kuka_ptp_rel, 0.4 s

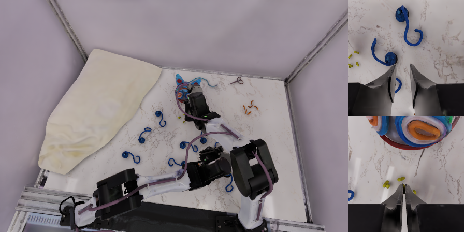R joints 25 120 80 -6 3 15, 474 -76 43, 66 27 -71, 22 -96 -16, 4. L joints -70 129 91 0 -33 13, 288 -186 63, 73 -42 -53, -67 -55 -50, 22. Camera 54 -30 864, 44 2 -90, 6 -100 1

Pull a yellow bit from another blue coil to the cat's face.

R: PTP_REL {A1 0.91, A2 -6.02, A3 2.88, A4 -19.01, A5 -0.99, A6 -2.80}
R: GRIP(19.6)
L: PTP_REL {A1 -1.90, A2 -4.67, A3 -4.20, A4 -3.02, A5 0.17, A6 -2.61}
L: GRIP(22.3)
